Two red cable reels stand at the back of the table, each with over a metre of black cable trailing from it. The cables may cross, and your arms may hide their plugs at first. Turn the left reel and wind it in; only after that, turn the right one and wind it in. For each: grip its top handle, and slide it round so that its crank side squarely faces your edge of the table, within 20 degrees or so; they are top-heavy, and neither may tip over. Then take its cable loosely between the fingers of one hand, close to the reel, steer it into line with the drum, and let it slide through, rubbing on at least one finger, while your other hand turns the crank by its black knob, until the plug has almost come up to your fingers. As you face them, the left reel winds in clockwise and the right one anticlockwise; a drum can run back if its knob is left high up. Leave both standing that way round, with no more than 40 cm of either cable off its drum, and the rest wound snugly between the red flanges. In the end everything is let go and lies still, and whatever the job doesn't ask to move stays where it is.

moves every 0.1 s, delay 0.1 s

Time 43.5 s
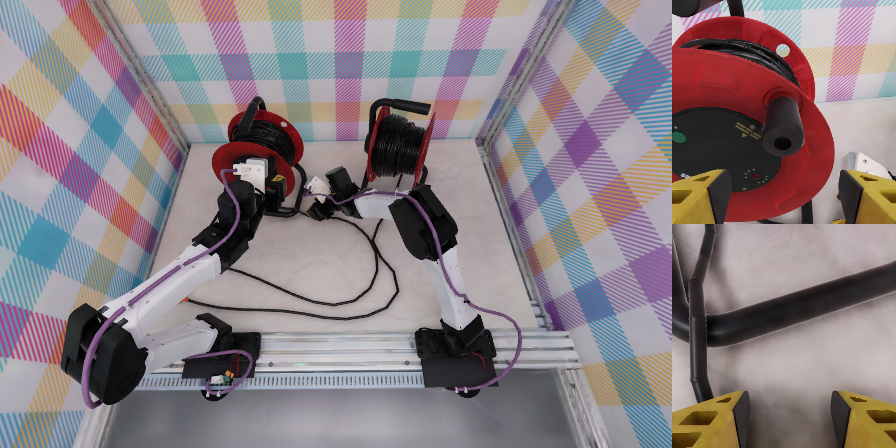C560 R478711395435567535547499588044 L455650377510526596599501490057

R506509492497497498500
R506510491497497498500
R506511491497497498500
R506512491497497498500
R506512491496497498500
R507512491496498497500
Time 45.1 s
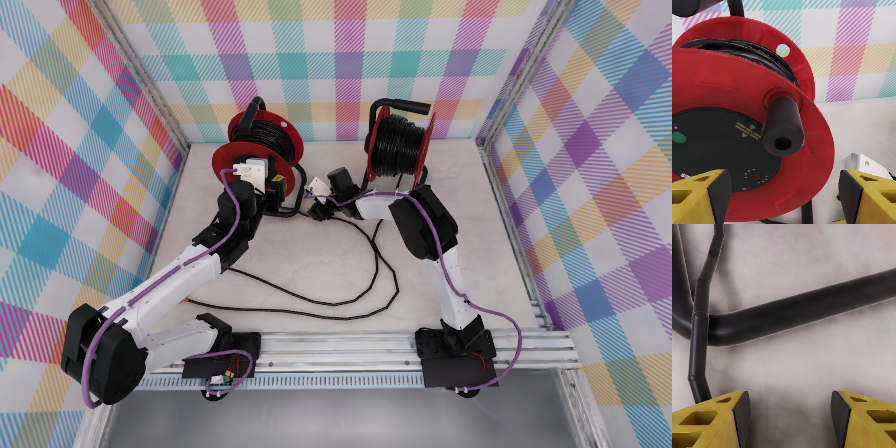C560 R478711395432565535545499589044 L455650377510526596599501490057

R505496495496500497500
R505480495496500497500
R504465497497500497500
R502458492499499498510
R499451489503499501510
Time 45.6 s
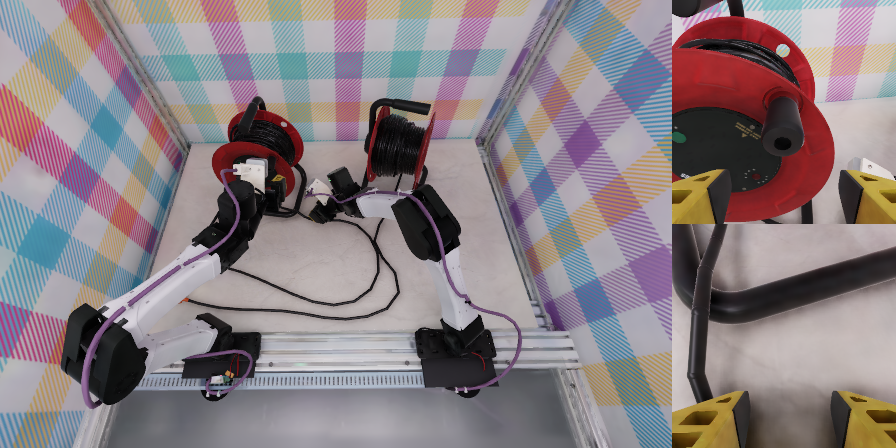C560 R480712391436571529544503590046 L455650377510526596599501490057

R495457489506499504506
R492464491508499506500
R487476499510499507500
R483482507511499508500
R482477514512500509500
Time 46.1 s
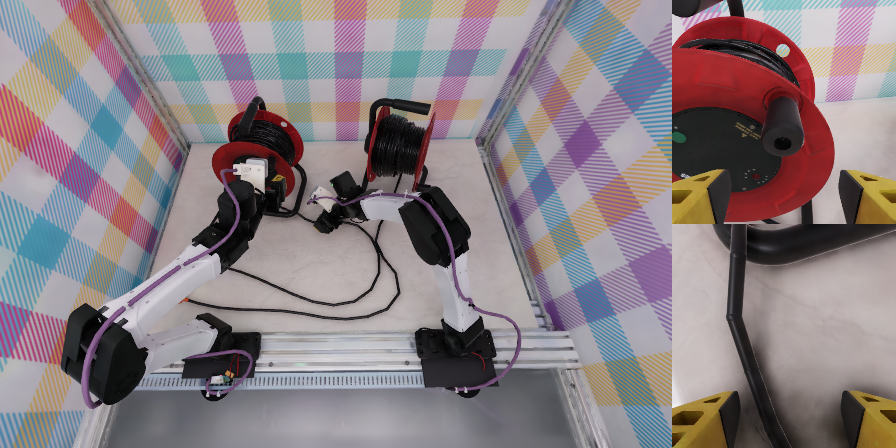C560 R485712382439576523542507590055 L455650377510526596599501490057

R482483514511501509500
R483487513510501508500
R484490513509501507500
R485493512508501507500
R485495511507501506500
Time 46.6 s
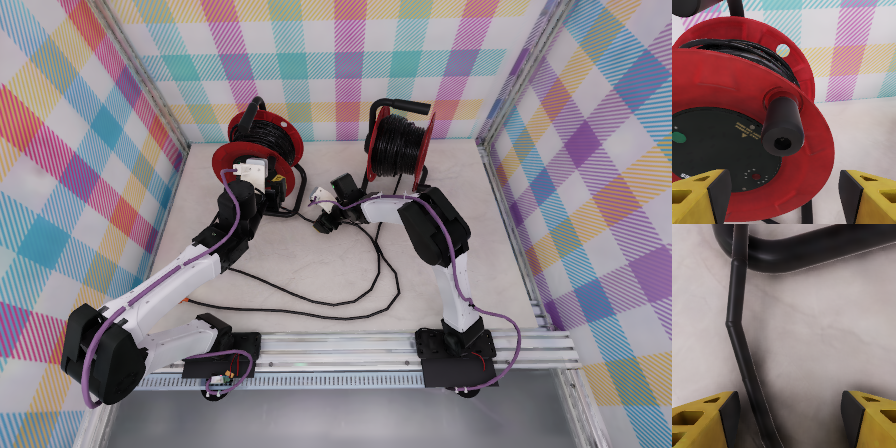C560 R484712383437574526542504591055 L455650377510526596599501490057

R485496511507501506500
R486498511506501505500
R486500510505501505500
R487502509505501505500
R488503508504501504500
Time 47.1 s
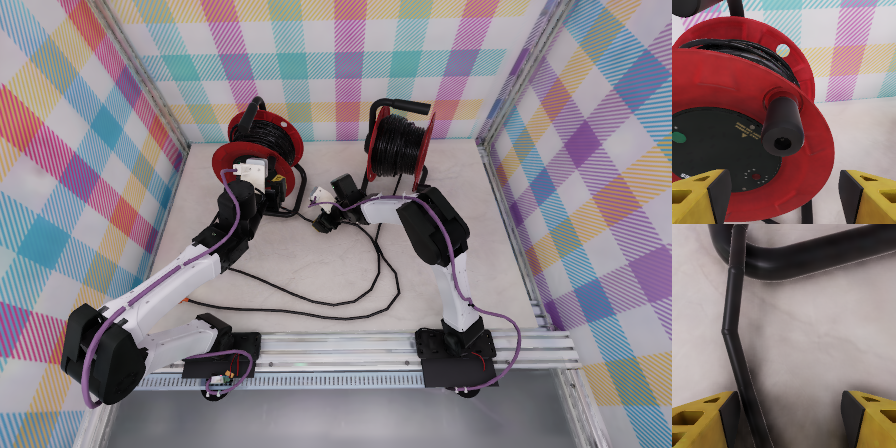C560 R483712384436572527541502591055 L455650377510526596599501490057

R489504507504501504500
R490505506503501503500
R490505505502501503500
R490504505502502503500
R491504504502502503500
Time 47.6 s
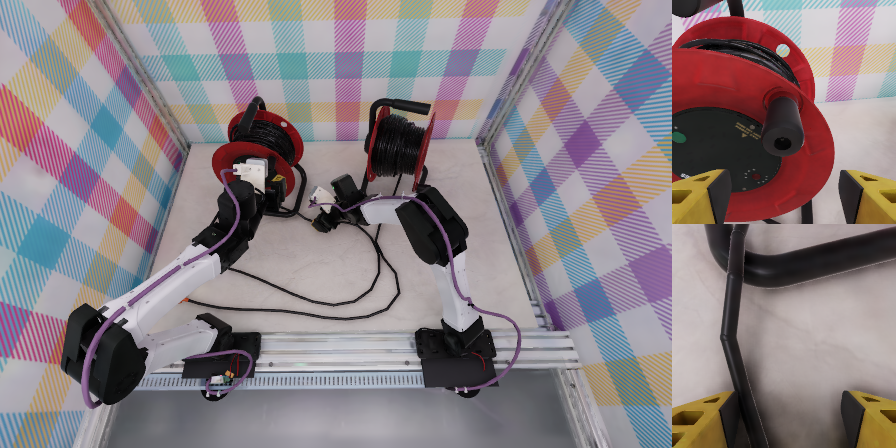C560 R483712385435570529541501591055 L455650377510526596599501490057

R491505504502501503500
R491504504502501503500
R492504503
R495504502
R496504501
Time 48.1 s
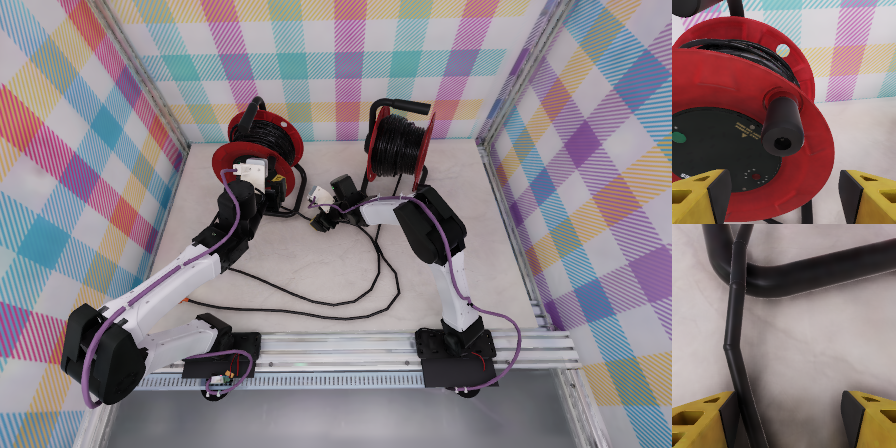C560 R481712386433568530541500591055 L455650377510526596599501490057

R497504500
R497504500
R498504500
R498504500
R499504500
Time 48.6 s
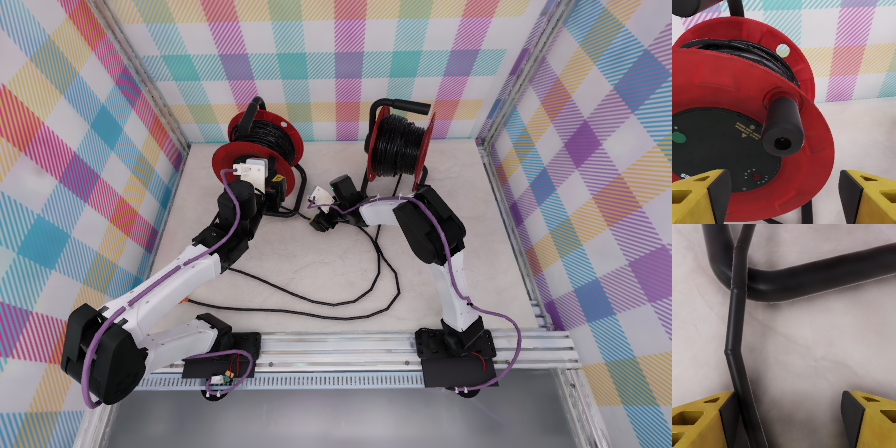C560 R480712386432567530541500591055 L455650377510526596599501490057

R499504500
R499504500
R500504499
R500504499499501498460
R500504499499501498460
